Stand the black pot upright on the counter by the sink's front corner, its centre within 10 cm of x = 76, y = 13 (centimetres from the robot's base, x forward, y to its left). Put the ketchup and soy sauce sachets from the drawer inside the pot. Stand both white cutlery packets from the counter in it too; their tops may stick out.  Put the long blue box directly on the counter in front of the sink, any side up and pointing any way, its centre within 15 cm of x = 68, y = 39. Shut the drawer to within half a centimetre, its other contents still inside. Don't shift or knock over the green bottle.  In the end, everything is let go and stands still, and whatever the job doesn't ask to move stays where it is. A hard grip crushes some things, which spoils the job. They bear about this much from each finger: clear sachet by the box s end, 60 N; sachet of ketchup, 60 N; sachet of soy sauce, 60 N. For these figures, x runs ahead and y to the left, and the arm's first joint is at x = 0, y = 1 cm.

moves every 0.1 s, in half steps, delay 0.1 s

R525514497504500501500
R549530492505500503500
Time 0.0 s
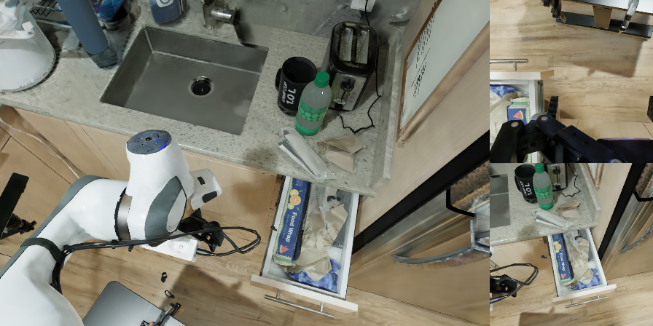C564 R471698292510596474405518527088e436590201

R589554485511498504500
R622570480513496505500
R644582476515496507500
R650588476517496508500
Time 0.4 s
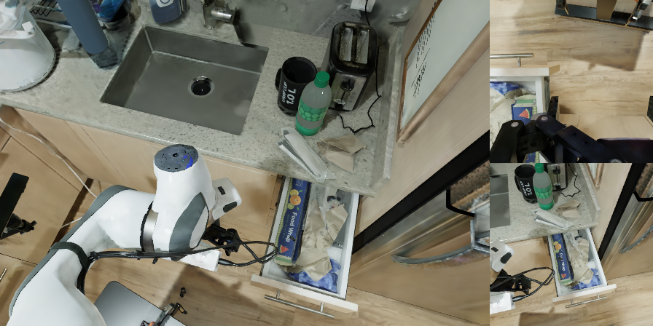C564 R482704291508597479405514529088e438590202

R650590476517494508500
R650590477517494506500
R649590479515494505500
R649590481515494505500
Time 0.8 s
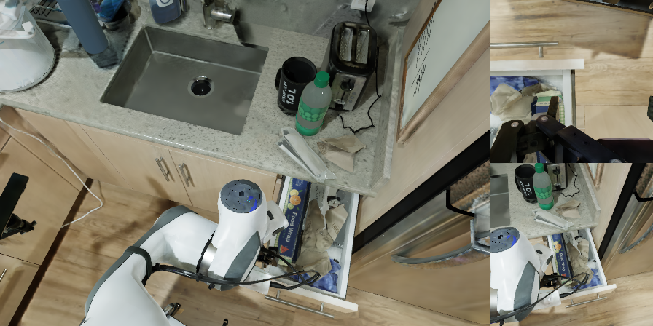C564 R504717286504599488405507529088e445590209

R640594484515494505500
R637596489515496507500
R613598495513496507500
R597600497509496504500
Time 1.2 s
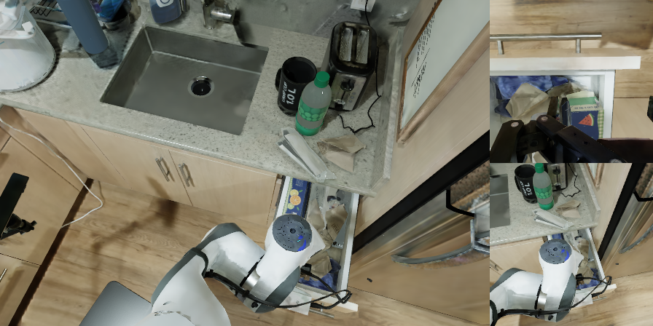C564 R523731282501600496404502529088e456593218

R571604500505496503500
R553606501
R540596502
R534588503
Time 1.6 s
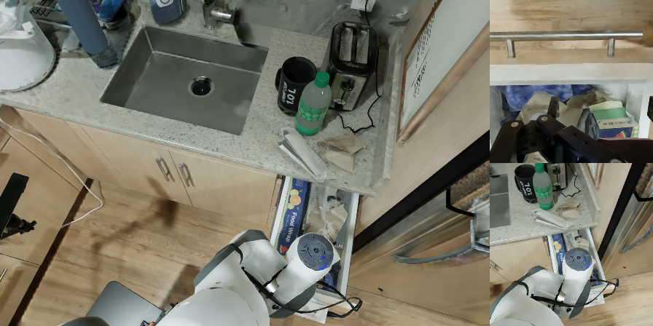C564 R532746279500600498404500528088e466599228

R527558506
R523530509
R518510512
R516498513
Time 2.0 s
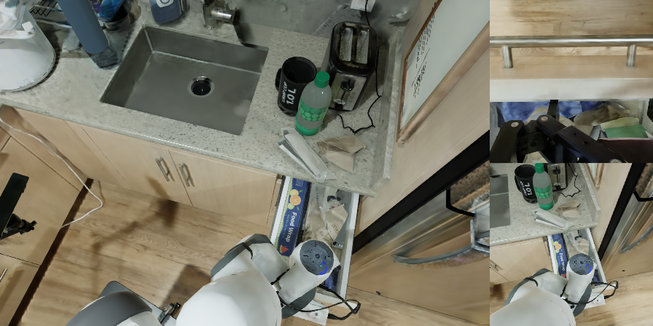C564 R534755278499600497404500528088e472603234

R512496513
R510498510
R509498508
R507500504
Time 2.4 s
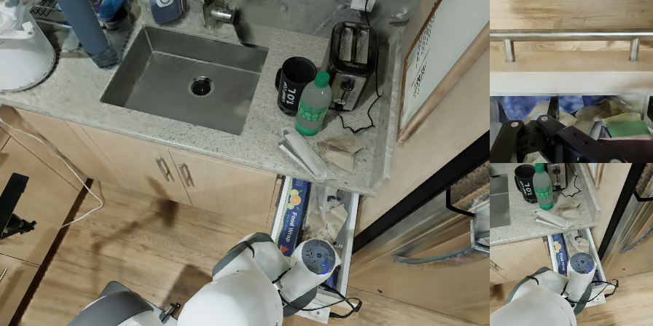C564 R535755280499600499404500527088e473603234

R504502501
hold
hold
R495502487
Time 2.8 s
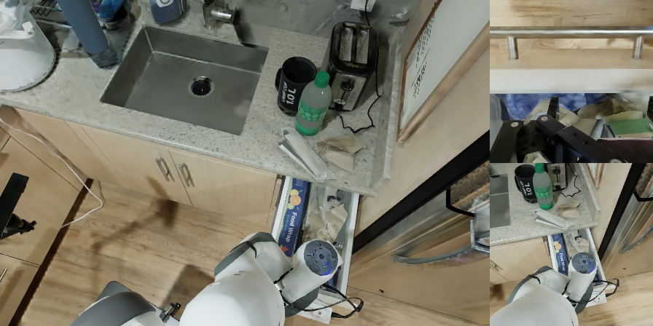C564 R535755280499600499404500527088e473604234

R491500472
R484500448
R476498428
R468494408
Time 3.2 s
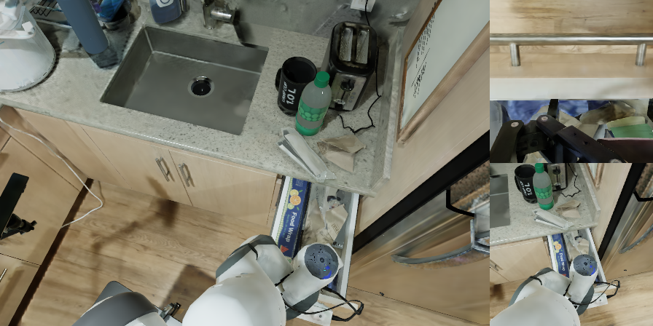C564 R536756277500600499404500527088e474604233

R458490394
R454486384
R452486384
R459484410
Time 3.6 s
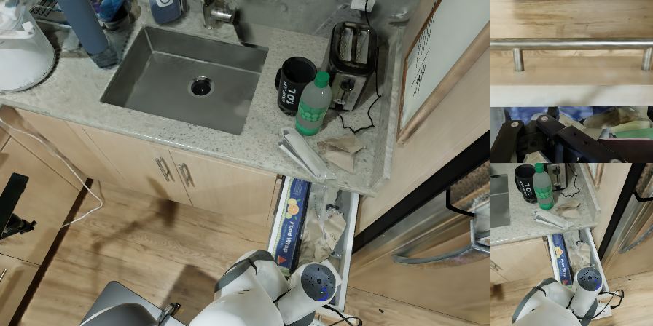C564 R534757267500600500404500527088e473602230

R466484438
R473484462
R477484475
R480486480
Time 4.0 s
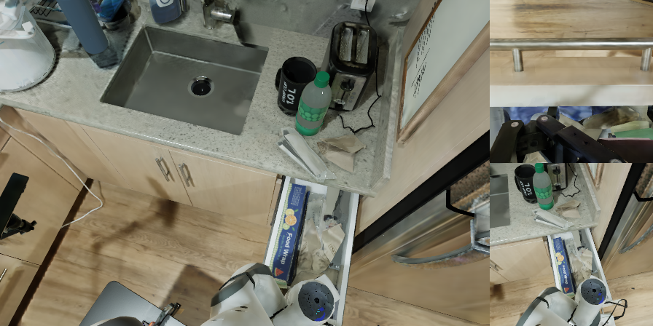C564 R531756260499600500404500527088e472600226

R482486480
R485490483
R490494488
R495498495
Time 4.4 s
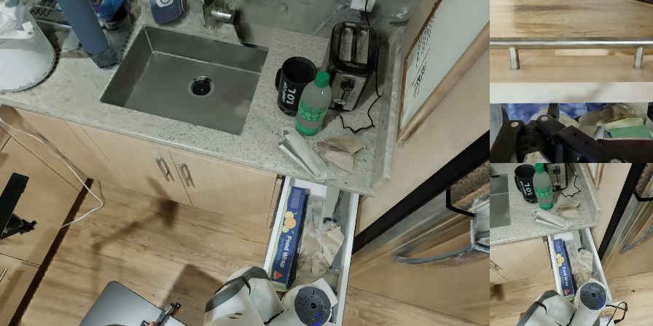C564 R529755258500600500404500527088e470599224

hold
R501502504
R503504505
R503504505
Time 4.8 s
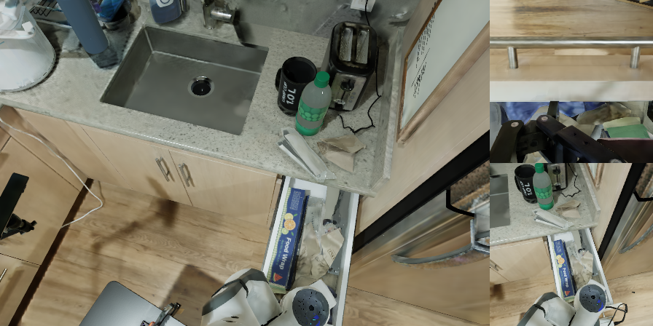C564 R529754257500600500404500527088e469598223

R503504505
R503504505
R503502505
R503502505
R503502505
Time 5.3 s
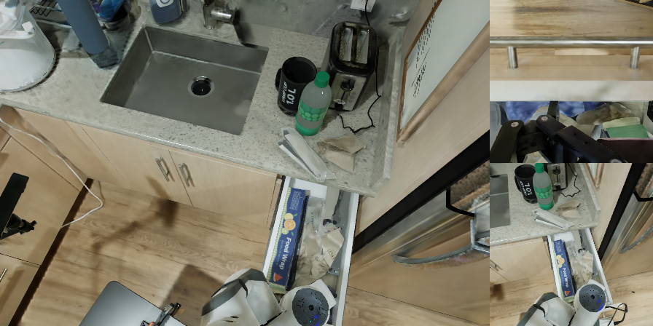C564 R529754257500600500404500527088e469598223

R505502505
R505502503
R505502503
R505502503
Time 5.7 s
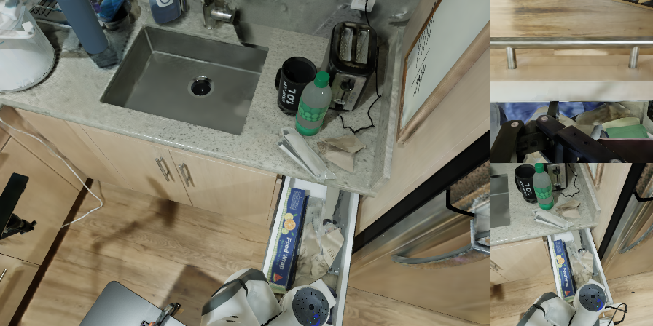C564 R528754257499600499404500527088e469598223

R504502503
R507478516
R509452528
R514438554502500500500
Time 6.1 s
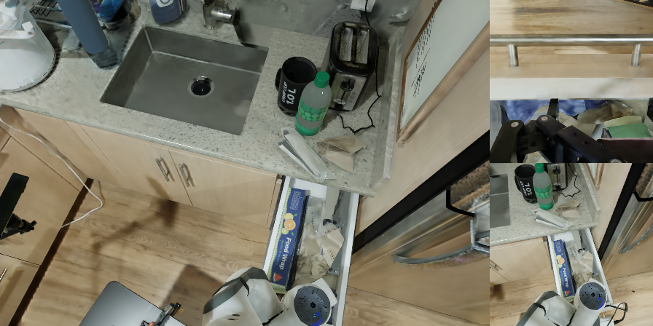C564 R529754258499600499404500527088e469598224

R513428574504500503500
R515448607506500509500
R517476634507500514500
R519502659509502518500
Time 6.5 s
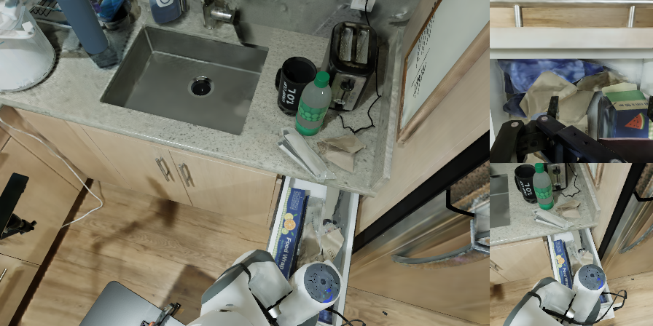C564 R532746269497600499404498527088e467598225

R522528670508502522500
R526542675508502522500
R530550673507502524500
R528550653506502520500
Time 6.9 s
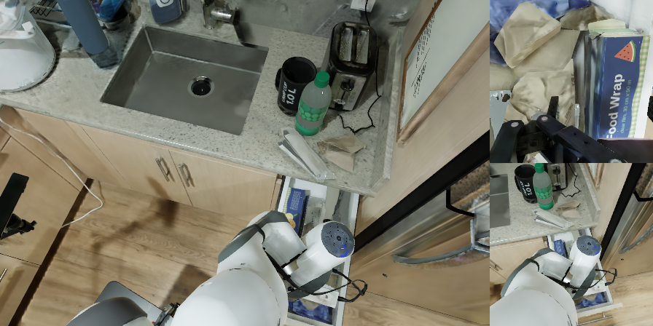C564 R534746292489599502404488526088e473604234

R526550634507502518500
R522554601505502513500
R517560577506502509500
R512554553505502507500
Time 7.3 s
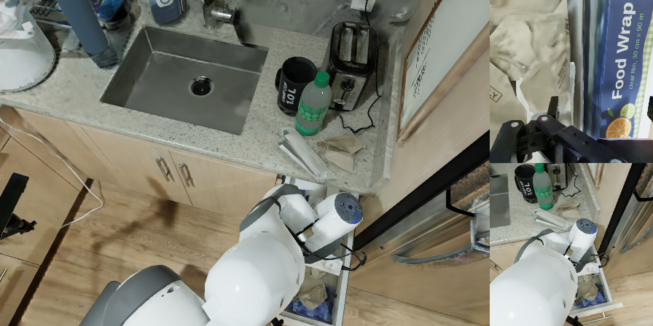C564 R538753309482598503405482526088e481614244

R507546538505504505500
R502534529505504503500
R501526523505504503500
R500516520506504501500
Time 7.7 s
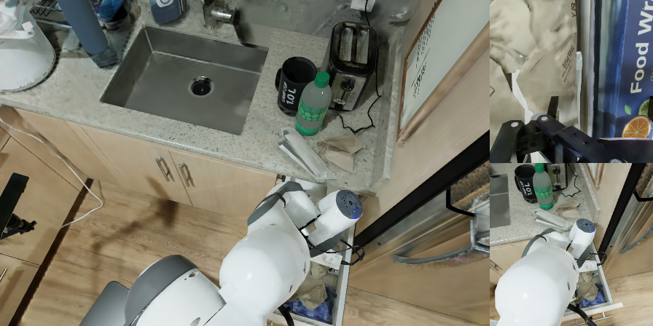C564 R539760312480598502405481526088e485620248

R500516518506504501500
R498516518506504501500
R499516516506504501500
R499516516506504501500
R499516516506504501500
R499514516506502501500
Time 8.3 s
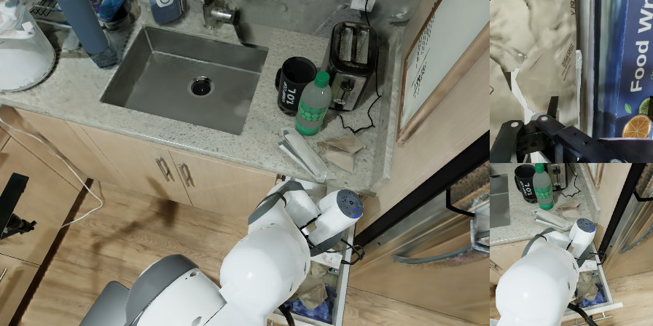C564 R539760313480598503406480526088e485620248

R500514512
R500514510
R501512506
R499512504
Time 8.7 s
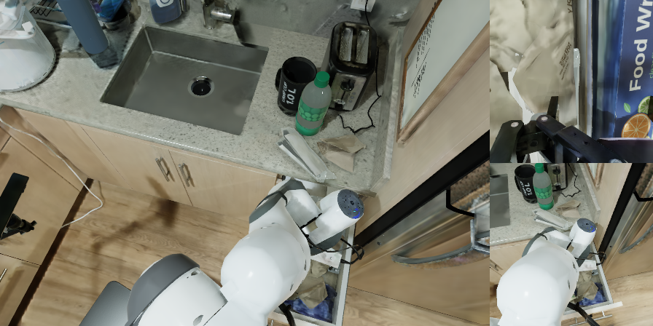C564 R539760314479598504406479527088e485621248

R499512504
R499512504
R499512504
R500512502
R500512502
R500512502
R500512502
R500512502
R500512502
R500510500
R500510500
R500510500
R500510500
R500510500
R500510500
R500510500
R504510499
R509510496
R516510493
R520510490
R525510487
R530510484
R530510484
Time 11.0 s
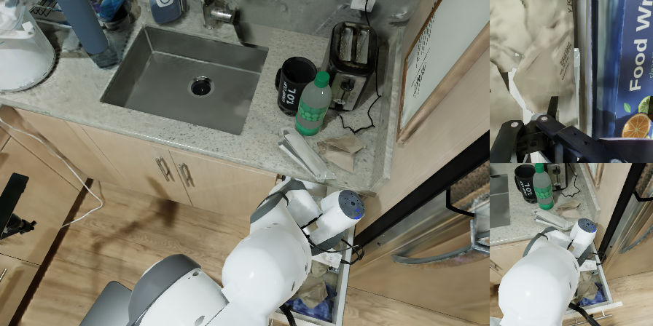C564 R539760314479598505406479528088e486621248

R526510485
R522510484
R517510485
R517510485
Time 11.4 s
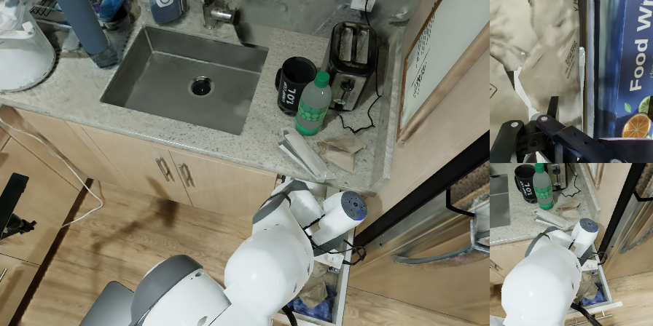C564 R541760314479598505407479528088e486622248

R517510485
R517510485
R517510485
R517510485
R517510485
R517510485
R517510485
R517510485
R522510482
R528510481
R528510481
R526510481
R522510482
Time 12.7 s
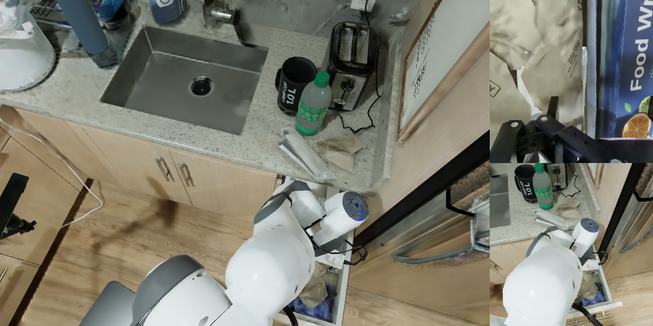C564 R542760314479598506407479528088e487622248

R518510481
R509500486
R500488490
R490476488498496489500
